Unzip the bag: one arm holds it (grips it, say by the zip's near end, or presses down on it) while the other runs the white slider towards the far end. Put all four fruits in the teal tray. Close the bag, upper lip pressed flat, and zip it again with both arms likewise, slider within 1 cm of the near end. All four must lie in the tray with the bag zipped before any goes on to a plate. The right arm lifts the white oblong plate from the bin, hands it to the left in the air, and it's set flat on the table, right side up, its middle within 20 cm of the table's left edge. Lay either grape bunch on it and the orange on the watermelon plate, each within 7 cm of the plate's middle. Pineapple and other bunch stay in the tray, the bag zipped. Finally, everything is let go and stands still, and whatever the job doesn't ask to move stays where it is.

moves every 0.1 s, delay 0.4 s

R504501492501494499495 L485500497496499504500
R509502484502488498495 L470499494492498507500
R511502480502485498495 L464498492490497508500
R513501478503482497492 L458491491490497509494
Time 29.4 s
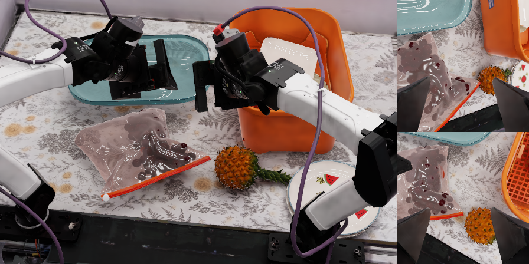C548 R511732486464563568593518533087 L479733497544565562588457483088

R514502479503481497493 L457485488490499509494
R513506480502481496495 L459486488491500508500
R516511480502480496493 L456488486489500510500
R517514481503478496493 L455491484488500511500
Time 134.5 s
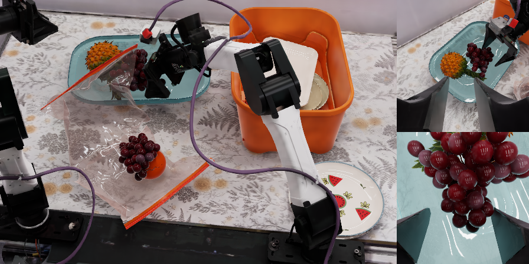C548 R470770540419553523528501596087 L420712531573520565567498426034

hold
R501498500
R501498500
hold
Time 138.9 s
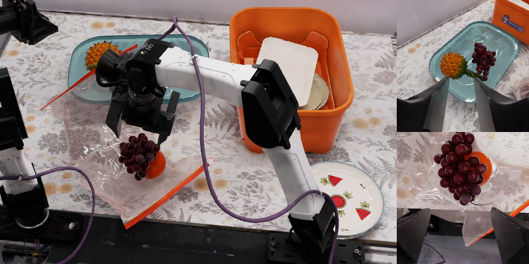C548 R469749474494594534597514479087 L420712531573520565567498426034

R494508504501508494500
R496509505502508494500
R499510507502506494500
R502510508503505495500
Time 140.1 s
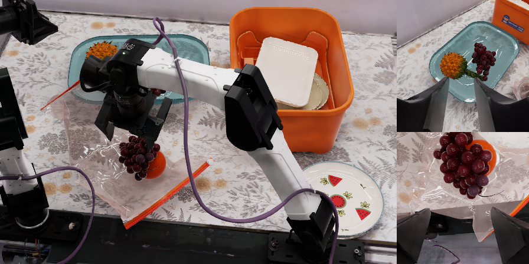C548 R466751473502595532595508468087 L420712531573520565567498426034

hold
hold
hold
R500514498
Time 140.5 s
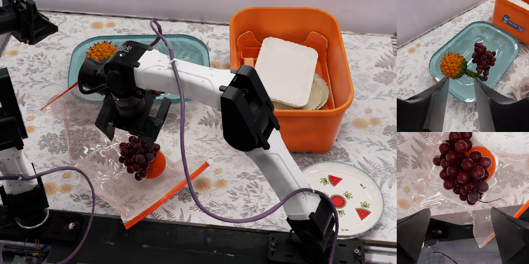C548 R466752474504594534594508468087 L420712531573520565567498426034

R500527497
R500529497
R498526498
R493518501502500505500
R493512501502500505500
R495512501501500504500
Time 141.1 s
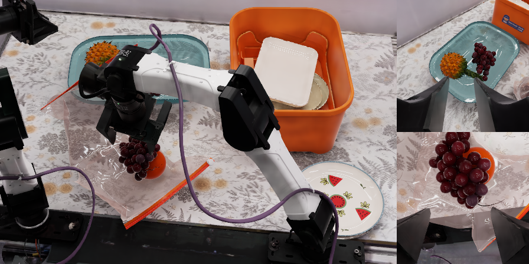C548 R468759473508594532595503468087 L420712531573520565567498426034

R495509501502500505500
R497511501501500504500
R499509500
R497504501501500503500
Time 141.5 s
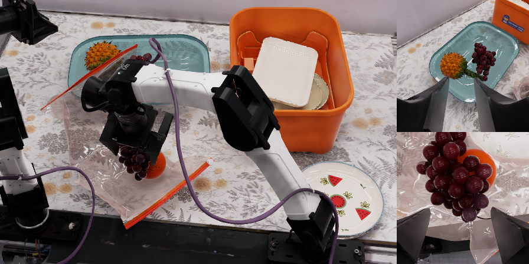C548 R467765474506594533595505468087 L420712531573520565567498426034

R497504501501500503500
R499507500
R501510500
R501511500
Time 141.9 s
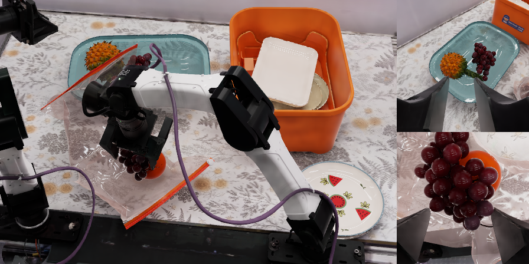C548 R466768474505594534595506468087 L420712531573520565567498426034

R501508500
R500506500
R501504500
R501503500500500501460
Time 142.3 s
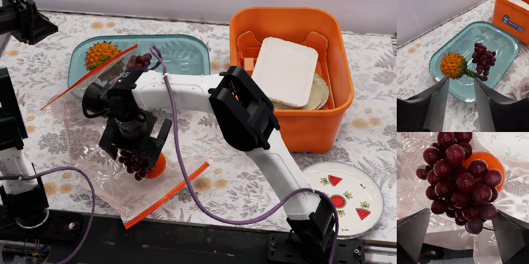C548 R466770474505594534595507468087 L420712531573520565567498426034

R502503500500500501460
R502503499500500501460
R501503499500500501460
R501503499500500500460
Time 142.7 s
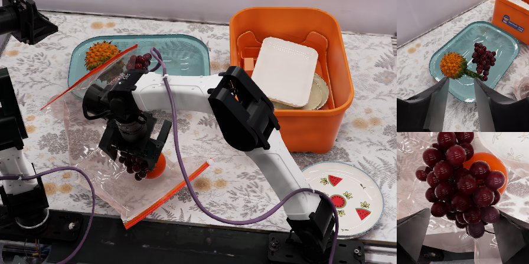C548 R466770474504594534594507468078 L420712531573520565567498426034

R501503499
R501502499
R501502499
R501502500
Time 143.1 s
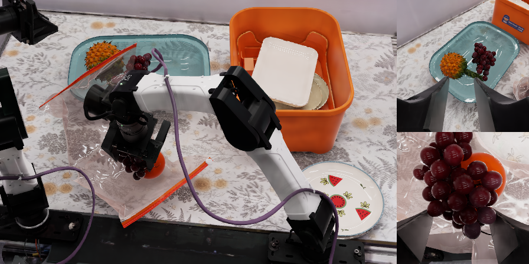C548 R466770474503594535594509468078 L420712531573520565567498426034

R501502500
R501502500
R501502499
R501502499
R501502499
R501502500
R501502500
R501502500
R501502499
R502489498
R503476497
R504463496
R504450496
R502445497503495503490
R503445498506489504490
R506447496509482504490
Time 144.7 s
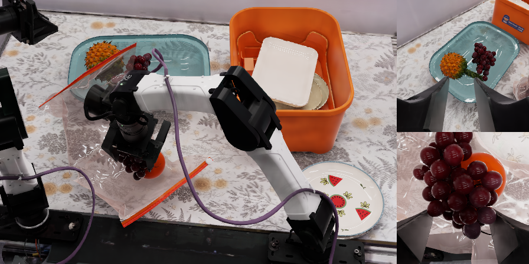C548 R467769474505594534595506468078 L420712531573520565567498426034

R507445497512477505490
R507447497515474505490
R505451499516473506490
R501453501517472506490
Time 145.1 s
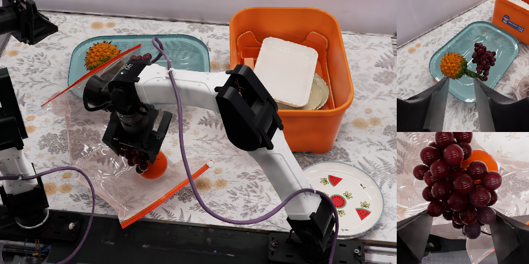C548 R469761473504594535596506473078 L420712531573520565567498426034

R499454503517472507490
R495461504514479507490
R492468505511486507490
R490475506508492506490
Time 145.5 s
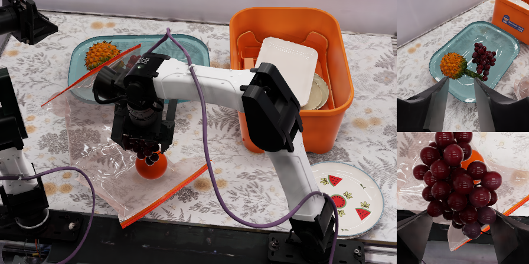C548 R474750470493590543600508500078 L420712531573520565567498426034

R490480505506495506490
R491481504505497506490
R492482503505498506490
R494483502504499505490
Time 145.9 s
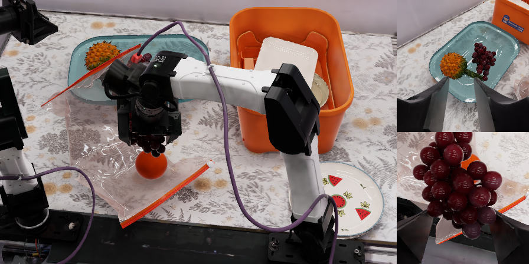C548 R475746471486587547599509513078 L420712531573520565567498426034

R495487502503500504490
R497492502
R497496502
R497497501
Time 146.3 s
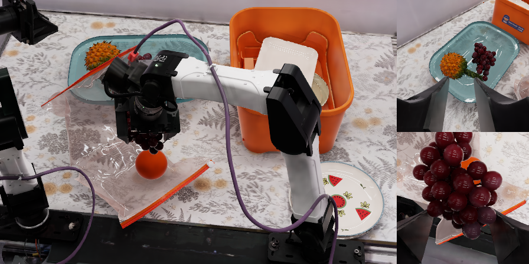C548 R473743471482585550598511517078 L420712531573520565567498426034

R497498501
R498499501
hold
R500502500
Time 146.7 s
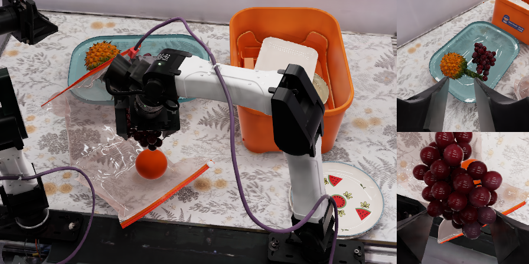C548 R473742472481584551598512517078 L420712531573520565567498426034

R500502500
R500503500
R500503500
R501503500
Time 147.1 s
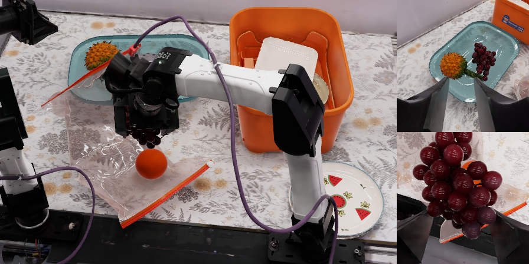C548 R472741472480584551598513516078 L420712531573520565567498426034

R501503500
R501503500
R501503500
R514501507500499499490
R527499514501497498490
R538497519502496497490
R537496517502496498490
R534492518502494499490
R532493518502491499490
R536496522501491498490
R529498516500492498490
R521495520501491499490
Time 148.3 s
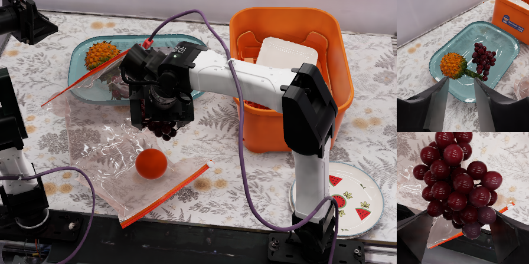C548 R483739478483582554598510516078 L420712531573520565567498426034

R514494524501489499490
R513494529501489499490
R511489537502490499490
R502485541503489499490
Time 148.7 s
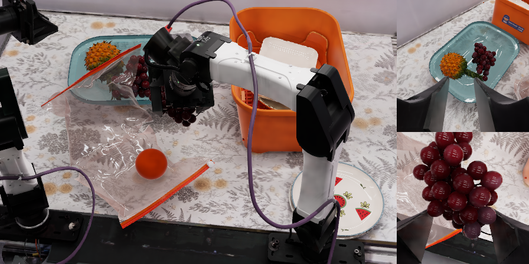C548 R493737487483582555598507520078 L420712531573520565567498426034

R494486539503488500490
R492489539502489499490
R492490539502489499490
R490488542502489499490
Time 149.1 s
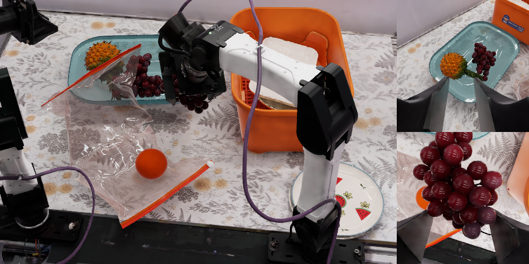C548 R497733498483581557597504524078 L420712531573520565567498426034

R494492529501491499490
R496494528500491498490
R496496529500490497490
R494494534500490498490
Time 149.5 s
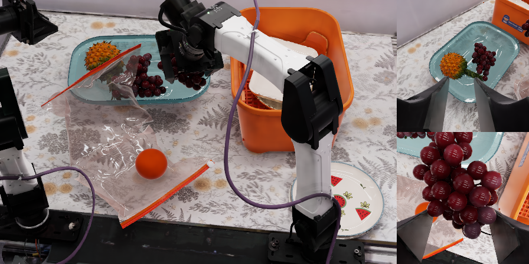C548 R495730510481578559596501529078 L420712531573520565567498426034

R496499539502489497490
R499504539502488495490
R499505541503486495490
R499510542505484494490
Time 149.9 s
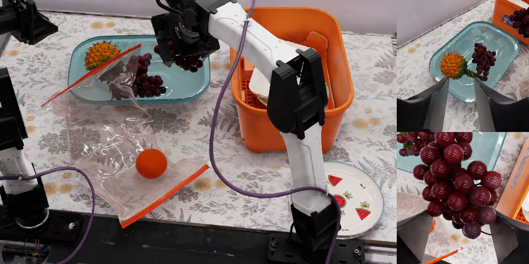C548 R493727521480577561594498534078 L420712531573520565567498426034

R501516541507482493490
R502520540508481493490
R498522542510480495490
R495529542510481496490
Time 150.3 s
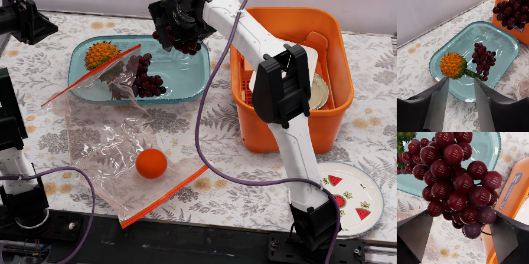C548 R493729535479576562590491542078 L420712531573520565567498426034

R494529534508484497490
R492535528505488499490
R489536523504491501490
R488540521503493502490
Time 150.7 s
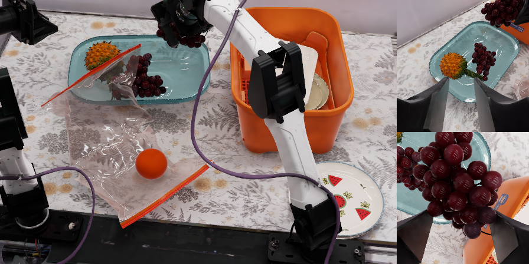C548 R495734545477573564584482551078 L420712531573520565567498426034

R489544520502494503490
R489545519502495503490
R491541517502495503490
R492533515502496503490
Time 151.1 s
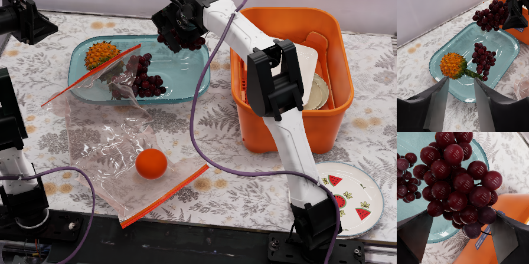C548 R494744551476572565580477555078 L420712531573520565567498426034

R493526512502496504490
R494521510502496504490
R496519507502496503490
R497517506501496503490
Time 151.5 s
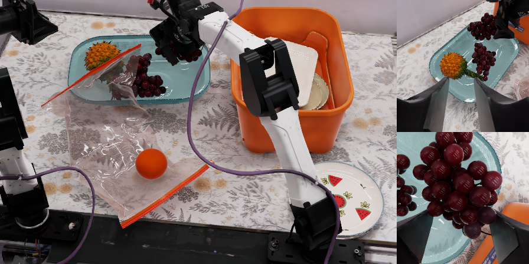C548 R492758554476572565579477556078 L420712531573520565567498426034

R498517505500496503490
R498517504500496503490
R499518503500496502490
R499520502500496502490
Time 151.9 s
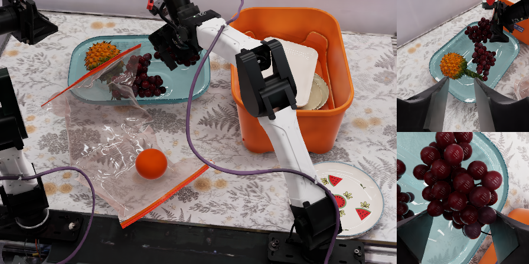C548 R491761556475571566579476556078 L420712531573520565567498426034

R499518502500496502490
R499515502500496502490
R498511503500496502490
R498509502500496502514
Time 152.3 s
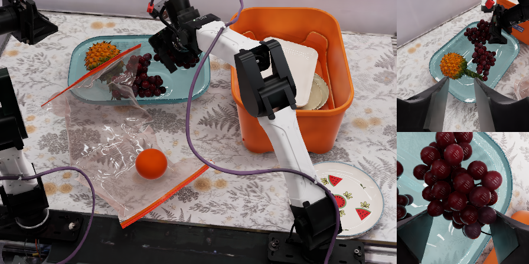C548 R491763556475571566579476556078 L420712531573520565567498426034

R499509502500496502511
R499508502500496502511
R500509500499497502500
R501508498498498501500
